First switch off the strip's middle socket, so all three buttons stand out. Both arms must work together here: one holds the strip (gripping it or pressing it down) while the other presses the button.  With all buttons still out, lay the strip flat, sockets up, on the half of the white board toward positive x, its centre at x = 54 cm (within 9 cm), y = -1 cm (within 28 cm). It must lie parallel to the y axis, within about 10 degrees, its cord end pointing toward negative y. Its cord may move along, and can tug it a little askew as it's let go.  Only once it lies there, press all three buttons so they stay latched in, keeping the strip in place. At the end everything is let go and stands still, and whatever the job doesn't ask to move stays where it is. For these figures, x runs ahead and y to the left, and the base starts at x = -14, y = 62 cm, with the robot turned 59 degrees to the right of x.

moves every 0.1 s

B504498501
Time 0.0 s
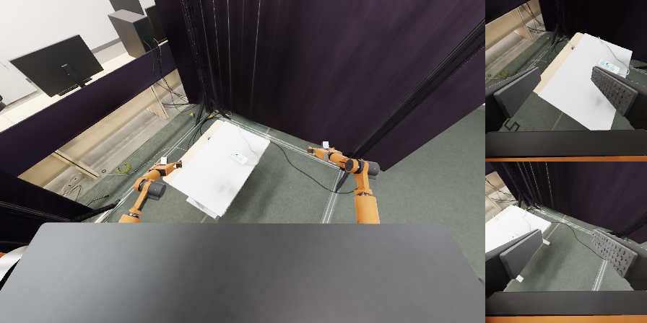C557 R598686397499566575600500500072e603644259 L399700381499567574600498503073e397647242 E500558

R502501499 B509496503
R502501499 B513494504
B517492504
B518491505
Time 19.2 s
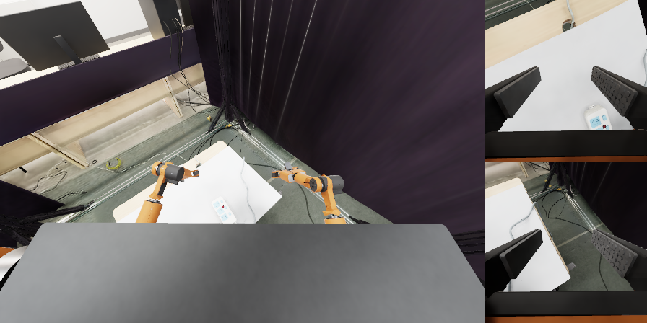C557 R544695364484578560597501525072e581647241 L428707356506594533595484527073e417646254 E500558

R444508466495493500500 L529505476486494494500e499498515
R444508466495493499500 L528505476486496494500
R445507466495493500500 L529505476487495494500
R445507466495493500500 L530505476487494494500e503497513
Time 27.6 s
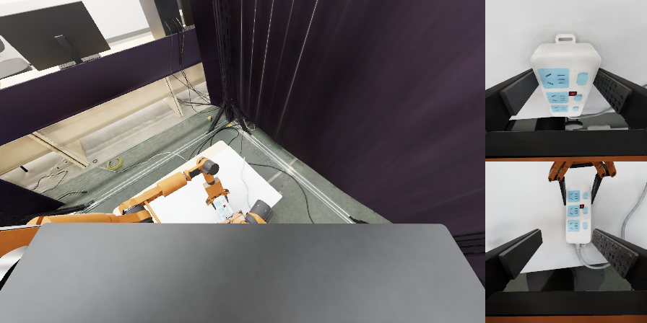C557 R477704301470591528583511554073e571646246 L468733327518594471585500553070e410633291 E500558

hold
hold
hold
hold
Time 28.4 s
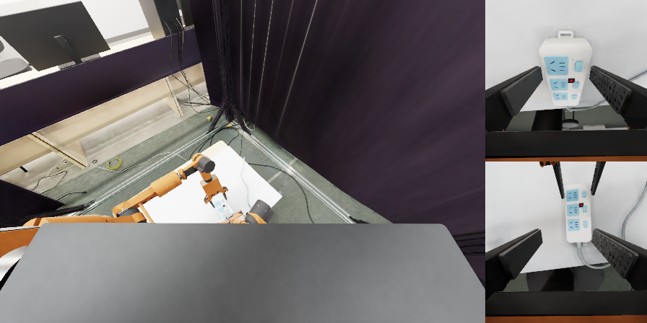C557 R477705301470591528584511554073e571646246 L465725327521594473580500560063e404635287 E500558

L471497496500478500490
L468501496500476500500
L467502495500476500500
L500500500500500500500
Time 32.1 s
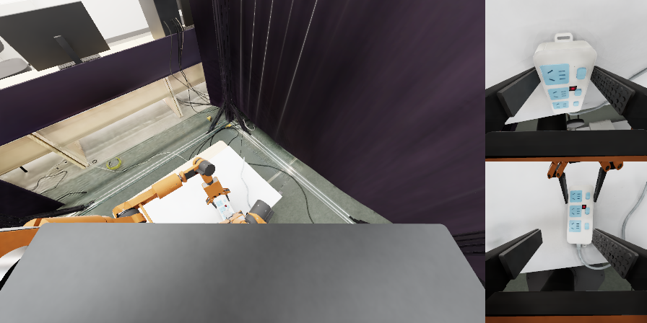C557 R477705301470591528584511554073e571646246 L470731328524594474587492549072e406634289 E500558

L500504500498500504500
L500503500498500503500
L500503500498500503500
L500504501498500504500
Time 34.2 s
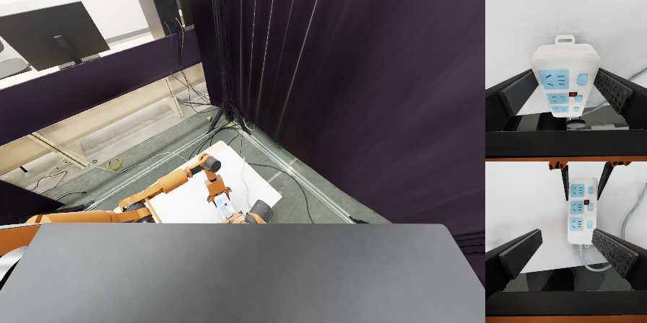C557 R477705301470591528584511554073e571646246 L470727328518594471586499551070e409632291 E500558

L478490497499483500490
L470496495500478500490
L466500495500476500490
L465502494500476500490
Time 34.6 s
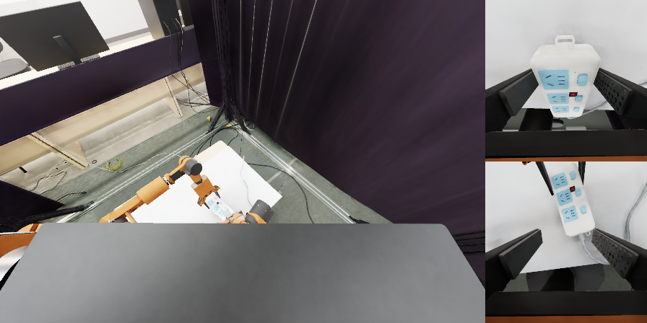C557 R477705301470591528584511554073e571646246 L457724327526594479564499577070e395638279 E500558

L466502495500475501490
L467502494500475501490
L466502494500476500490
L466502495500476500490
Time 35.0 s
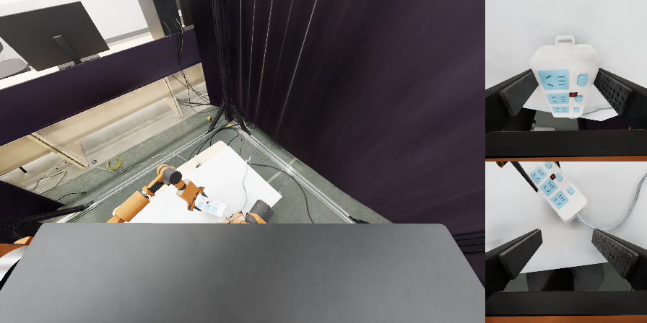C557 R477705301470591528584511554073e571646246 L442725325532594490530500595070e385642263 E500558

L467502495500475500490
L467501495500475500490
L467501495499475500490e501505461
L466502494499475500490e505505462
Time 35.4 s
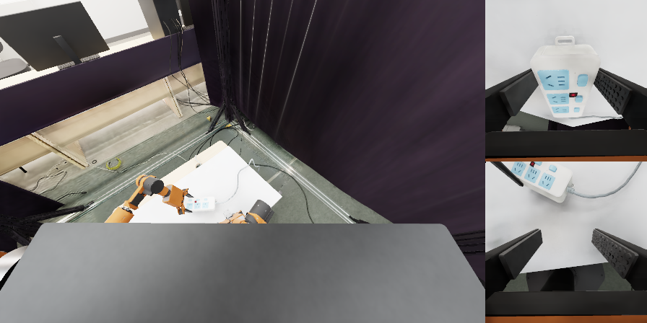C557 R477705301470591528584511554073e571646246 L427725324533594503491500600070e383644246 E500558

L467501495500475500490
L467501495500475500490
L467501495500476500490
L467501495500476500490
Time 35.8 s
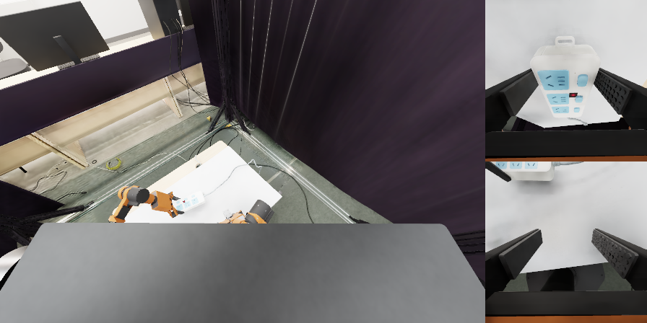C557 R477705301470591528584511554073e571646246 L413725322530594515454500589070e386645233 E500558

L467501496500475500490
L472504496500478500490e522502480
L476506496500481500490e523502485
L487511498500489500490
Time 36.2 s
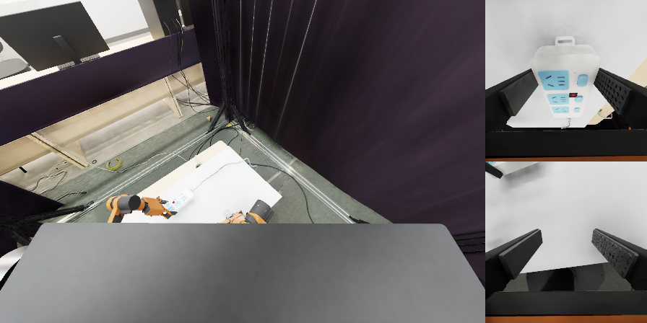C557 R477705301470591528584511554073e571646246 L401727321524594523430500571070e393645225 E500558

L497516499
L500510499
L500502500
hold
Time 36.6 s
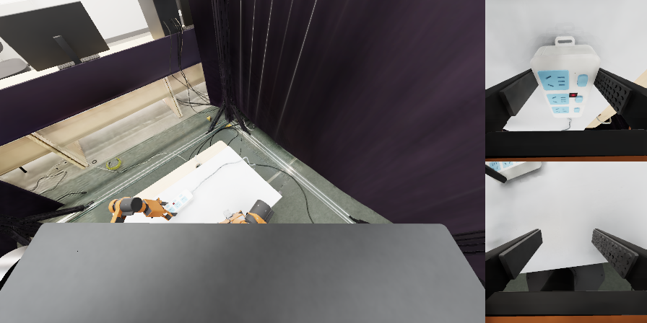C557 R477705301470591528584511554073e571646246 L401730320523594524429500570070e393645224 E500558

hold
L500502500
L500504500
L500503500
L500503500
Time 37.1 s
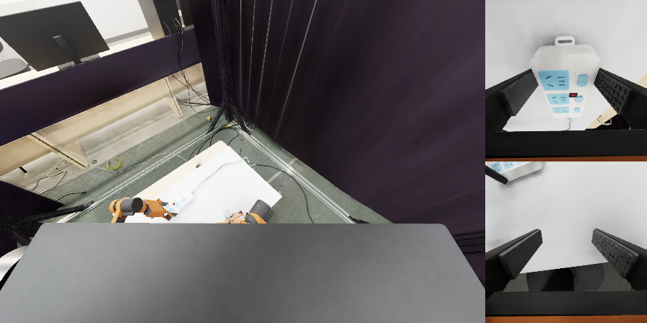C557 R477705301470591528584511554073e571646246 L401731320523594524429500570070e393645224 E500558

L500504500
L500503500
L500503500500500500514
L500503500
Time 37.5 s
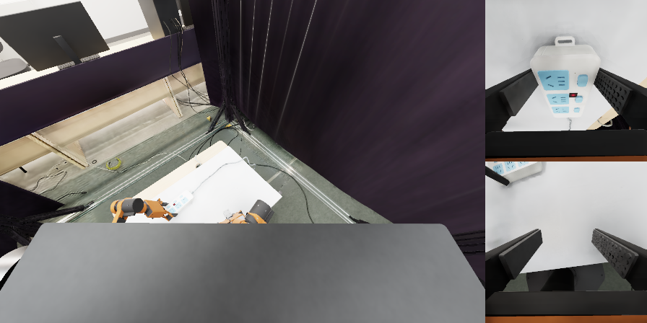C557 R477705301470591528584511554073e571646246 L401733320523594524429500570071e393645224 E500558

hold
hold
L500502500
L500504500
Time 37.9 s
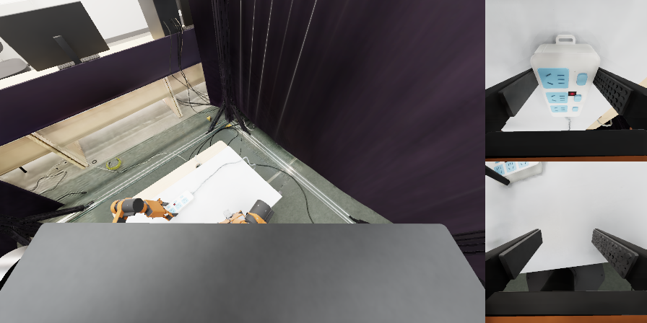C557 R477705301470591528584511554073e571646246 L401733320523594524429500570071e393645224 E500558

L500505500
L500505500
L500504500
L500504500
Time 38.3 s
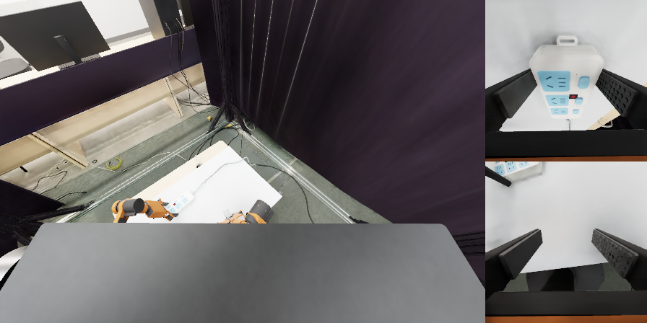C557 R477705301470591528584511554073e571646246 L401734321524594524429500570074e394645225 E500558

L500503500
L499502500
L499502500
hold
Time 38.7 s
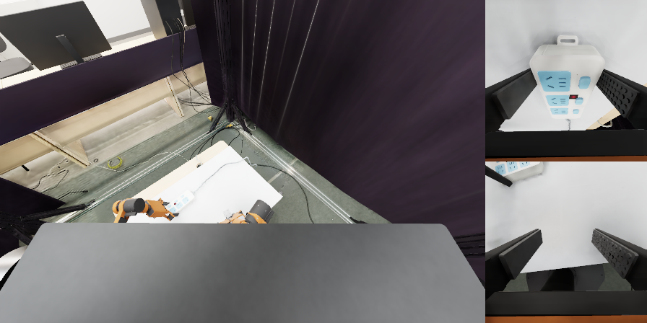C557 R477705301470591528584511554073e571646246 L402734321524594525429500570075e394645225 E500558

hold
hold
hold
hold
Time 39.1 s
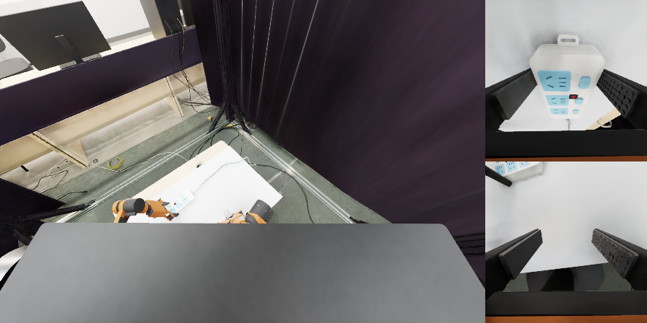C557 R477705301470591528584511554073e571646246 L402734321524594524428501569075e394645225 E500558

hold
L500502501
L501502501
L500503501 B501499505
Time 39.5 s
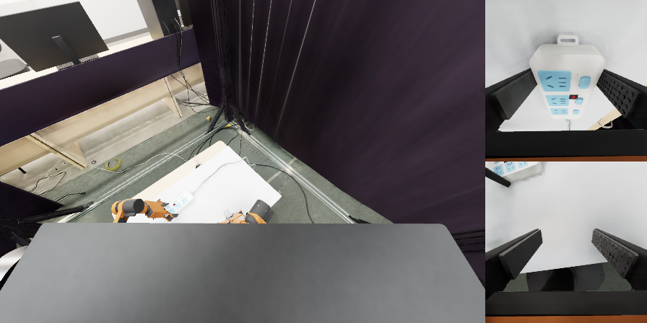C557 R477705301470591528584511554073e571646246 L401734320524594524428501569075e394645224 E500558

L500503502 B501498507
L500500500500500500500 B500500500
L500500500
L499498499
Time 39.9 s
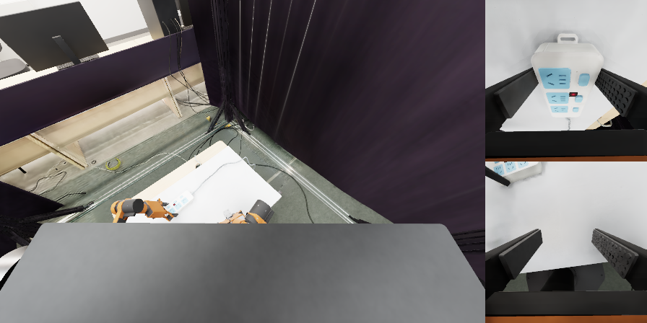C557 R477705301470591528584511554073e571646246 L401733320524594524428501569074e393645224 E500558

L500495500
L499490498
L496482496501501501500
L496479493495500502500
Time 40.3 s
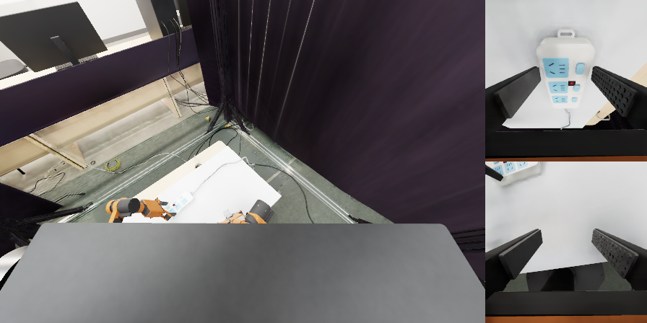C557 R477705301470591528584511554073e571646246 L400727318523595523428501569074e393645224 E500558

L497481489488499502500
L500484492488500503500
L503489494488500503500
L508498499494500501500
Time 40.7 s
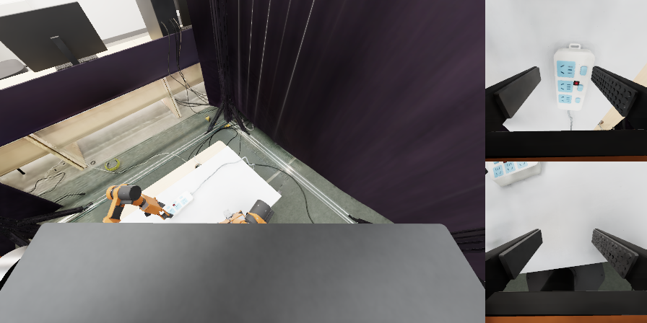C557 R477705301470591528584511554073e571646246 L400721315519598507427510567074e393646232 E500558

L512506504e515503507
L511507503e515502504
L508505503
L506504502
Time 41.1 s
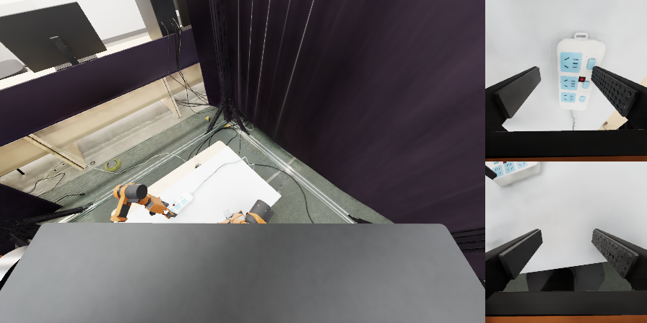C557 R477705301470591528584511554073e571646246 L404723316519598507427510567074e397647234 E500558

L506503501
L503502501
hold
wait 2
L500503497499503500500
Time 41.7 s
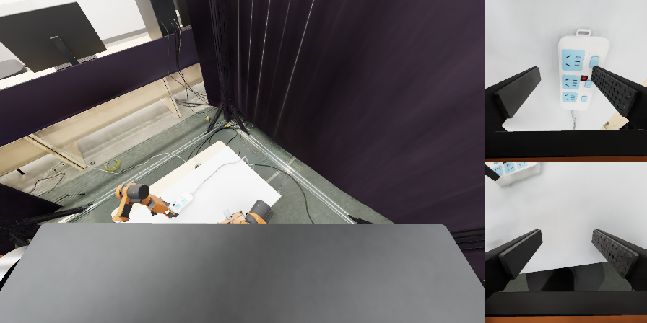C557 R477705301470591528584511554073e571646246 L405724316520598506427510568074e397647234 E500558

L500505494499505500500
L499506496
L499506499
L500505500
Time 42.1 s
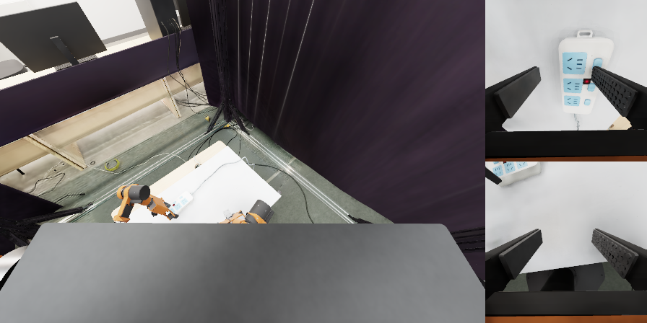C557 R477705301470591528584511554073e571646246 L405726315520598505429510570074e396647234 E500558

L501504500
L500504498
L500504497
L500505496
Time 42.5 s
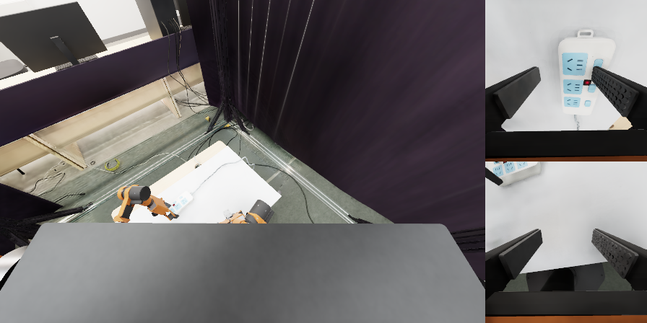C557 R477705301470591528584511554073e571646246 L405727315520598506429510570075e397646234 E500558

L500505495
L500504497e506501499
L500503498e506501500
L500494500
